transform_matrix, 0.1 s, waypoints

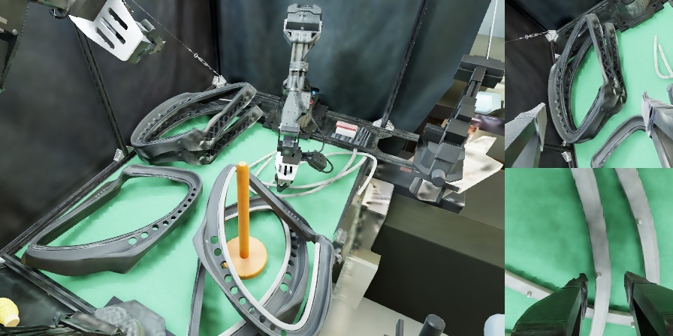R -99 -117 20, 0 0 -100, -34 94 0, 23. L 52 152 548, 12 -88 -47, -85 15 -50, 67. Camera -335 523 723, 34 -65 -68, -89 -47 1
right matrix: -0.941 -0.338 0.001 -0.099 -0.338 0.941 -0.003 -0.117 0.000 -0.003 -1.000 0.020; gripper: 0.023
left matrix: -0.506 -0.854 0.122 0.052 -0.459 0.148 -0.876 0.152 0.730 -0.499 -0.467 0.548; gripper: 0.067

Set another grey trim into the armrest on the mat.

right matrix: -0.942 -0.336 0.001 -0.099 -0.336 0.942 -0.005 -0.117 0.000 -0.005 -1.000 0.019; gripper: 0.000
left matrix: -0.505 -0.855 0.121 0.052 -0.461 0.148 -0.875 0.153 0.730 -0.498 -0.469 0.549; gripper: 0.068
